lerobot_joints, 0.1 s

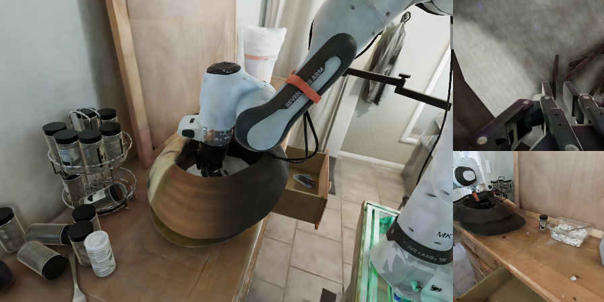R joints -15 11 26 -134 -20 149 -40, 536 100 317, 13 -8 -99, -91 38 -15, 19. Camera 240 594 789, 37 -76 -53, -88 -48 6
{"j1.pos": -14.9, "j2.pos": 11.0, "j3.pos": 26.2, "j4.pos": -133.6, "j5.pos": -19.8, "j6.pos": 148.5, "j7.pos": -39.6, "grip.pos": 22}

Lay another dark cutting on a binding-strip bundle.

{"j1.pos": -14.4, "j2.pos": 12.6, "j3.pos": 25.4, "j4.pos": -134.2, "j5.pos": -21.7, "j6.pos": 151.8, "j7.pos": -37.4, "grip.pos": 23}
